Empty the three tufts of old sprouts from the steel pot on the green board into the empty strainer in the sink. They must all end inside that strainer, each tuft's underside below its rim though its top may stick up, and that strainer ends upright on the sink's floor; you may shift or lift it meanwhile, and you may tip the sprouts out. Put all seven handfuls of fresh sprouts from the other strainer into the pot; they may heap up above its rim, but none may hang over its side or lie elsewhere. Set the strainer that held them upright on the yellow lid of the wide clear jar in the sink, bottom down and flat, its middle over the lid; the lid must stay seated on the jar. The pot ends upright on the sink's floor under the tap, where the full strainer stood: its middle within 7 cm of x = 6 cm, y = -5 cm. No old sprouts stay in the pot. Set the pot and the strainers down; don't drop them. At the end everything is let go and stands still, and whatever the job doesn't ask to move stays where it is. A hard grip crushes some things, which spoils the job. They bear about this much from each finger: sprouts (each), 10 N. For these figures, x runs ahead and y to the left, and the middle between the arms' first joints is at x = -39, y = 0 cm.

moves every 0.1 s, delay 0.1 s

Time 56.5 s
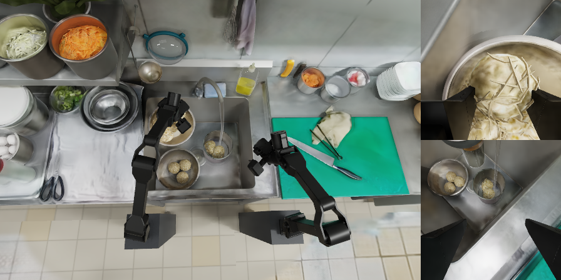C572 R562755317466589531569501572086 L471785375508591540565526429052

L500462498
L500469499
L499485499
L500494500
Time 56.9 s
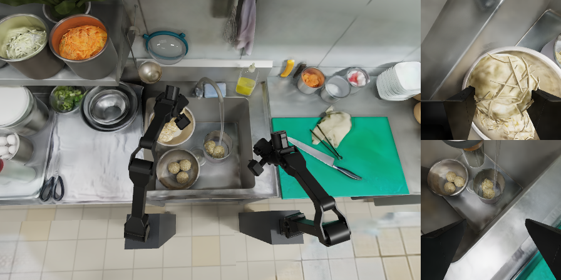C572 R562755317466589531569501572086 L471771374508591540565526429052

hold
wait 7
L506501496
L512501492499501500500
L523501483498503500500
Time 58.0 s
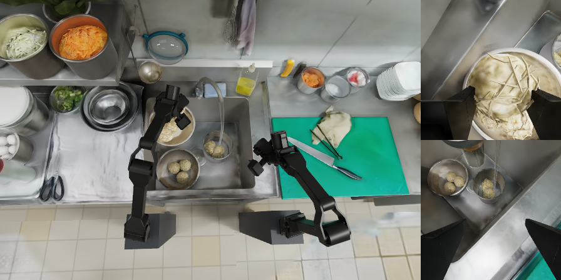C572 R562755317466589531569501572086 L472770374508591540565526429052

L531499478497504499500
L541500471496505499500
L548499466496505499500
L552502463496506500500
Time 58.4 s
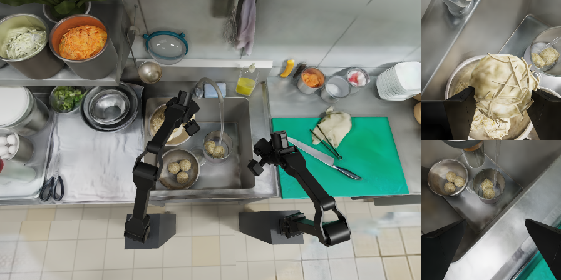C572 R562755317466589531569501572086 L486770364511593536561522424052

L554503464496506499500
L552516473496506499500
L551529481496506499500
L545541493497505500500
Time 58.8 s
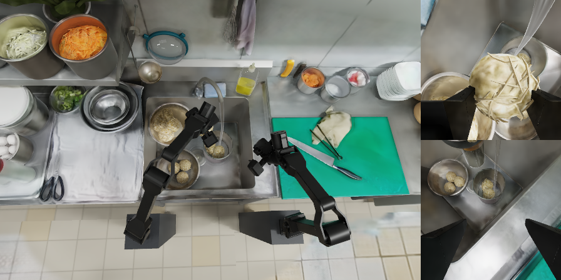C572 R562755317466589531569501572086 L507774352515594530554518418052

L540548500497504500500
L536550503497504499500
L533550504498503499500
L523548502
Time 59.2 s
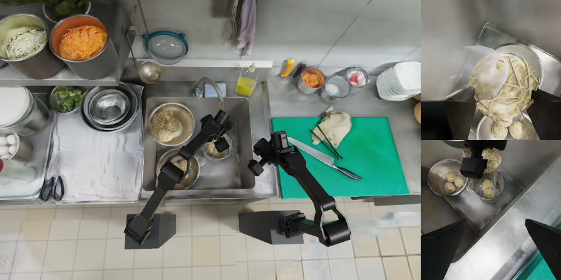C572 R562755317466589531569501572086 L523793351517595525549514414052

L513548502499501500500
L504548502
L500548501
L500541501
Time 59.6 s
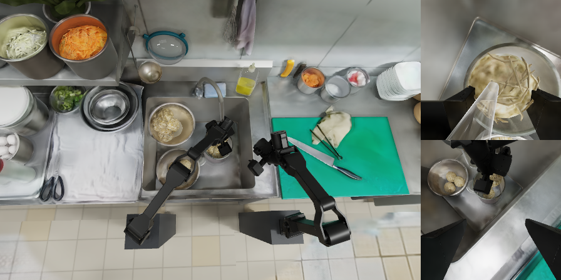C572 R562755317466589531569501572086 L527813351517596524548513413052

L500536501
L501526501
L501519501
L500509501500500499514
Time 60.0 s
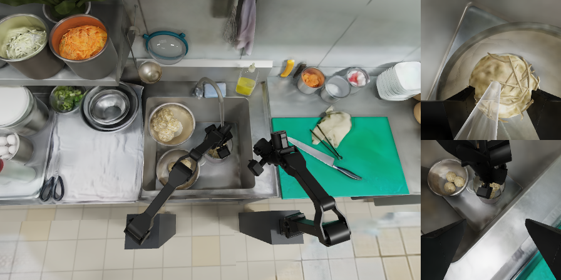C572 R562755317466589531569501572086 L527826351517596524548513413052

L500502500500500500509
hold
hold
hold
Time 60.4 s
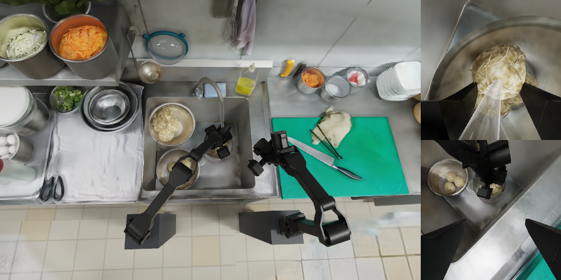C572 R562755317466589531569501572086 L528827351518596524548513413060

hold
hold
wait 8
L499494500
L499487500
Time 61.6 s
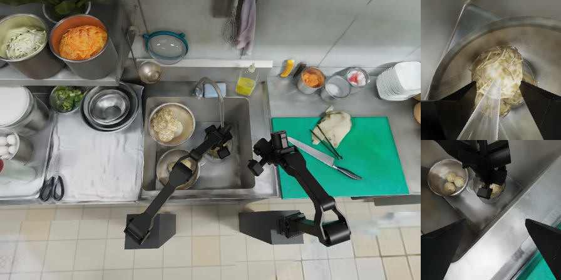C572 R562755317466589531569501572086 L527827351517596524548513413061

L499475500
L500465500
L498455499501499500500
L494449499501498500500
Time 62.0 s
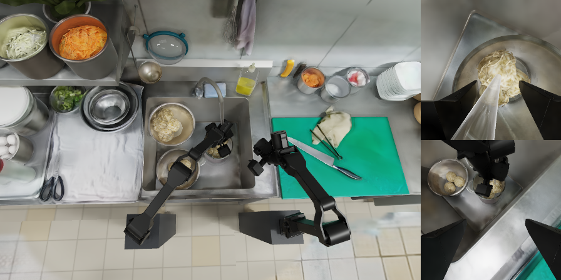C572 R562755317466589531569501572086 L527816351517596524548513413061

L482448499501492499500
L472448501502487498500
L465452501502483499500
L464451502502482499500
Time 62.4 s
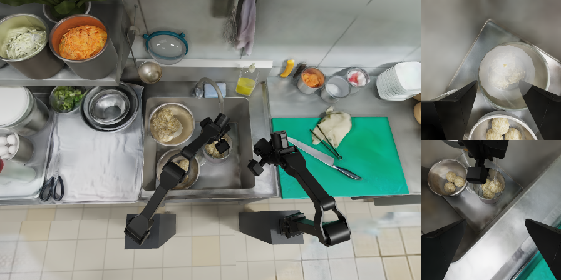C572 R562755317466589531569501572086 L520795352515595528559514420061

L460456504502480498505
L454461507503478498505
L446475513504475498505
L444485517504473497500
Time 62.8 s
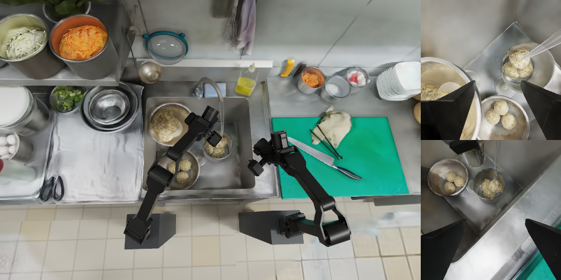C572 R562755317466589531569501572086 L503778354508593535579516441066

L442496521504472497500
L442500522504471498500
L444502521504472498506
L446503520504474498506
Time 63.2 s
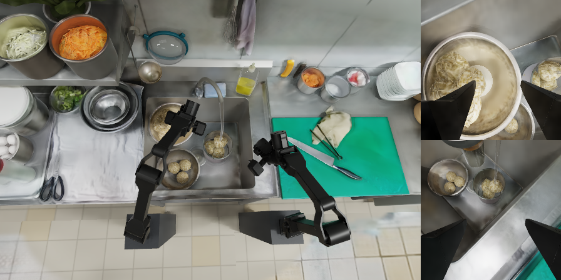C572 R562755317466589531569501572086 L480776362495591542596516477068

L455503517503478498500
L462502515503481498500
L475501511502487498500
L482501508501492499500
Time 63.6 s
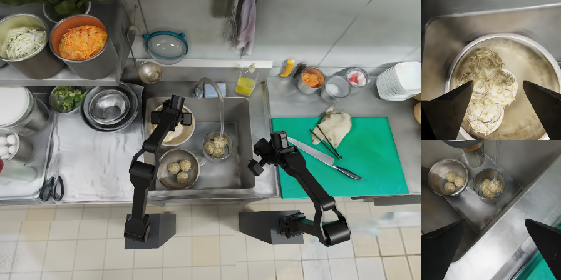C572 R562755317466589531569501572086 L463777369484589543599514507073

L492500505501496500500
L498499502
hold
hold
